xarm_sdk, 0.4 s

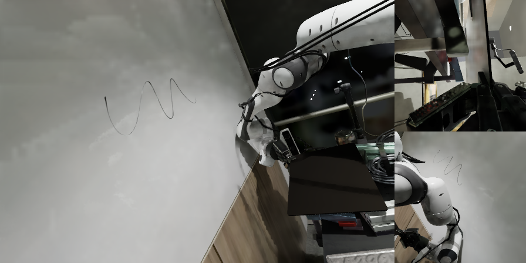R 406 -99 68, -62 79 3, 5 1 100, 4. Camera 216 595 444, 61 -78 -18, -76 -49 -43
arm.set_servo_cartesian([406.1, -98.6, 68.0, 88.5, -2.6, -141.9])
arm.set_gripper_position(38)

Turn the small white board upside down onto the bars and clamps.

arm.set_servo_cartesian([406.3, -97.1, 49.8, 88.5, -2.5, -140.9])
arm.set_gripper_position(28)
